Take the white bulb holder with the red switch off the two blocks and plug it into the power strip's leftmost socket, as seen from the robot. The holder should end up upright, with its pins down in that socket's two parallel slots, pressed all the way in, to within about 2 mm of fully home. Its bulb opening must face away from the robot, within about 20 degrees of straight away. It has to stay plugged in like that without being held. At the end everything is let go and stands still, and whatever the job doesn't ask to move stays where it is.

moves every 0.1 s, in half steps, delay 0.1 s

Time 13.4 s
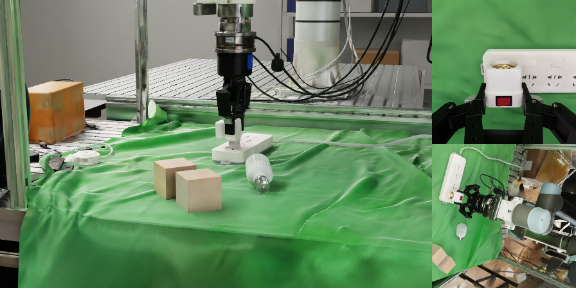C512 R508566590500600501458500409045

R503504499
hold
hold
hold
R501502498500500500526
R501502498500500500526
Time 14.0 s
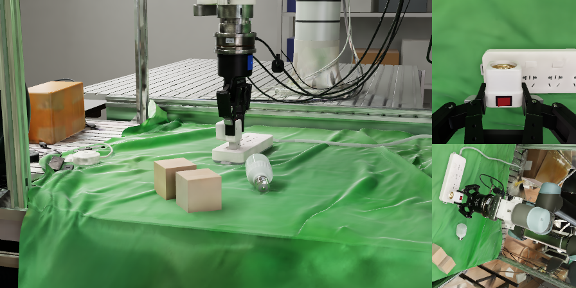C512 R508567590500600500458500409045

R501500498500500500526
R501496498500500500526
R501480498500500500524
R500462500500500500506
R499434502
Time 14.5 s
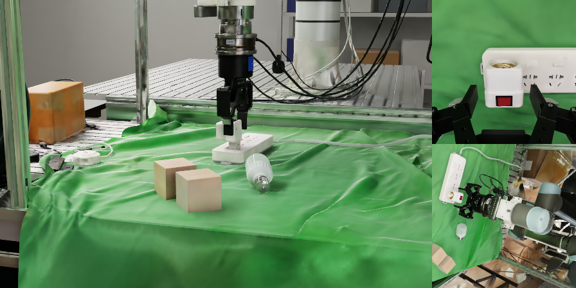C512 R509567589501600500458500409071

R496412502
R497402501
R497398501
R497412501
R497428501
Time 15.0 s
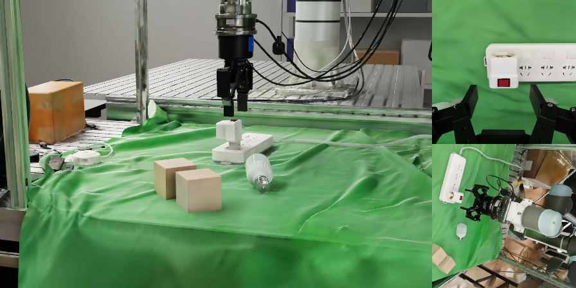C512 R509555590501600500458500409070

R497450501
R497466501
R497478501
R498486499
R498490499
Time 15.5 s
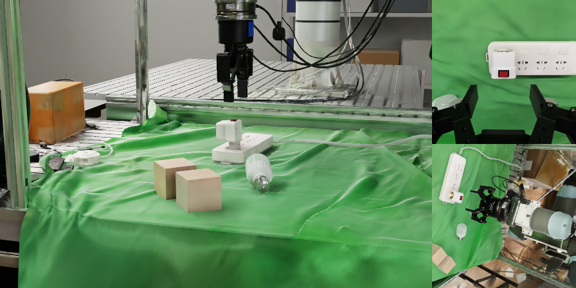C512 R509549590501600500458500409070

R498492499
R497492501
R497494501
hold
hold
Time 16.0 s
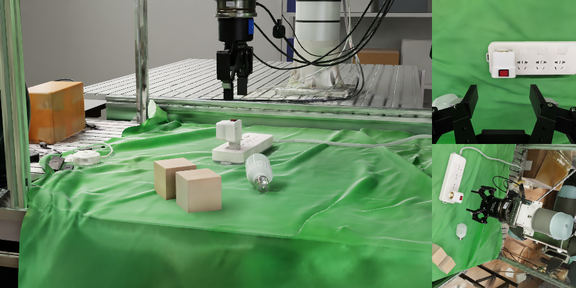C512 R509548590500600500458500409070

hold
hold
hold
hold
hold
